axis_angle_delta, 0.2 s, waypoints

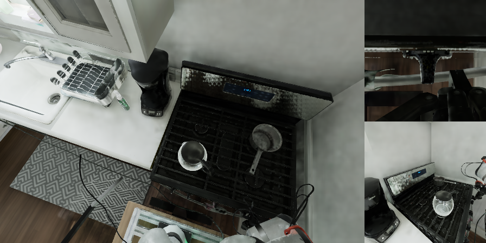R 195 -355 -32, 35 0 -94, 0 -100 0, 2. Camera 248 16 902, 38 12 -92, 29 -96 -1

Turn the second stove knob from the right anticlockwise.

position: 0.2 0.9 -0.7; rotation: -0.90 0.00 -0.44 0.3; gripper: 0.1
